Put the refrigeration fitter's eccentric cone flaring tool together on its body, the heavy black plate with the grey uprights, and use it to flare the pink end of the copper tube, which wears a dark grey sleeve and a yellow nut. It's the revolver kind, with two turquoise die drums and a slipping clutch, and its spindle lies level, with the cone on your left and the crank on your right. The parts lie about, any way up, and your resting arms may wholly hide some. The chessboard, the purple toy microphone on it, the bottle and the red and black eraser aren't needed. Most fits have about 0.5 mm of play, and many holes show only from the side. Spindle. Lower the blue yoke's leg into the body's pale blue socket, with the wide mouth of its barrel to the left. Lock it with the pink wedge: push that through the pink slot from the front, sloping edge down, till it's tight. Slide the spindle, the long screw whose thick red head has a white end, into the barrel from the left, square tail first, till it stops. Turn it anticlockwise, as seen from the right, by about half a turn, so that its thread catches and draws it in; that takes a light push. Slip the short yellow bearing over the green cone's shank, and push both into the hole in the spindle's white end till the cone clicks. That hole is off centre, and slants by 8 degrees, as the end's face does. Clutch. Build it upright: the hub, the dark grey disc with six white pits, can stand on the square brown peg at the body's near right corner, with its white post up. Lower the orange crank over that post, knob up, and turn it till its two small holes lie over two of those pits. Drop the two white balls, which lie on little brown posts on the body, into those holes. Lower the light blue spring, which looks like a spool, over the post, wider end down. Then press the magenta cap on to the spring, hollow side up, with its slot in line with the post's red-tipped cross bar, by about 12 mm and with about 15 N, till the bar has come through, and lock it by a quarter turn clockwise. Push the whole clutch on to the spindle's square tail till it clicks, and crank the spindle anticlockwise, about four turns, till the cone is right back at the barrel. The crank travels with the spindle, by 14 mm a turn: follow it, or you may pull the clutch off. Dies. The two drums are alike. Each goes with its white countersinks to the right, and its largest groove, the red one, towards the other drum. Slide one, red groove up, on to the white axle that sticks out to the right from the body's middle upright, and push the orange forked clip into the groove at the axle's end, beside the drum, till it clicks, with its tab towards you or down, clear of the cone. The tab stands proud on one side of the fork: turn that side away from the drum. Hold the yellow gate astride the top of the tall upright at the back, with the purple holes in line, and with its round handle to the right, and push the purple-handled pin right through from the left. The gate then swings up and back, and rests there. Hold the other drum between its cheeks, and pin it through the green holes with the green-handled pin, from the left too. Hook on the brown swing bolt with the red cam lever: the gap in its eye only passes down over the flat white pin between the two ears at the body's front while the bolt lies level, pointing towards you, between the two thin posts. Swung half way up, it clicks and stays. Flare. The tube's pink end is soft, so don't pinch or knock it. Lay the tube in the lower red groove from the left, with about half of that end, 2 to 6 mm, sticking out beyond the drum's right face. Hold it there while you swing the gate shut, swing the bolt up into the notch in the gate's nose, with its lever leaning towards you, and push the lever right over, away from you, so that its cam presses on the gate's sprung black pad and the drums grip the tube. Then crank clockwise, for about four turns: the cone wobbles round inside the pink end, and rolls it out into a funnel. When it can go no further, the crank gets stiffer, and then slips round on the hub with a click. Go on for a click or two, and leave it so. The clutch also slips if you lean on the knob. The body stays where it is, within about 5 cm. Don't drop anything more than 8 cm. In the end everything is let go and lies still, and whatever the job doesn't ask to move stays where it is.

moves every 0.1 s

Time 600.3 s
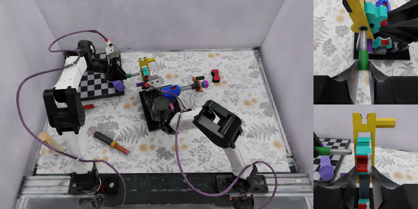C559 R483694397474484595597498526024 L461693402591539518524487404017

R496501507
R496499508
R496500507
R495499506
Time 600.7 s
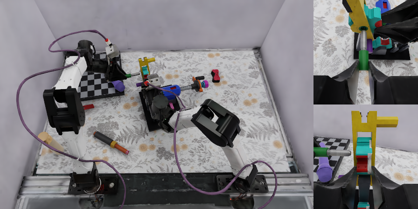C559 R482695400474485595597497526024 L461693402591539518524487404017

R497498503
R498497502
R498496500
R499496500
R498496500
R499496500
R498496500
R499496500
R499496500
R499496500
R499496500
R499496500
R499497500
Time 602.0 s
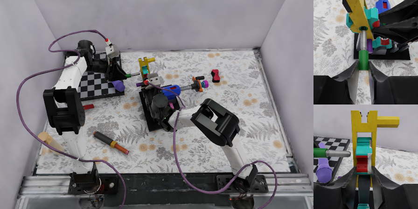C559 R482695401474485595596497526024 L461693402591539518524487404017

R499497500 L502501500
R499496500 L505501500500500499490
R500496500 L506502500
R500497500 L507502501500499498490
L508503499500499497490
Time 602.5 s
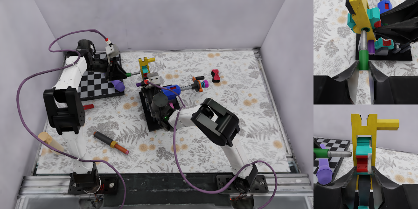C559 R482694402474484595596497526024 L461694403591538519525488404017

L509504497499499497490
L508500496499499497490
L506495497
L505494496
